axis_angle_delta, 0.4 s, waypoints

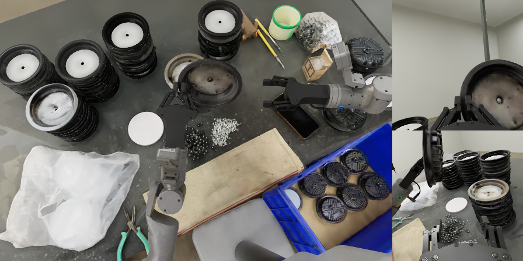R 462 -120 224, 49 86 -11, 83 -50 -23, 63. L 527 86 306, 75 -43 50, -50 -87 0, 8. Camera 267 159 790, 30 -12 -95, -41 -91 -1

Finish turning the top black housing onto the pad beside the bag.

right position: -1.0 5.8 3.5; rotation: 0.96 0.00 0.28 8.6; gripper: 6.2
left position: 0.0 0.0 0.0; gripper: 0.0
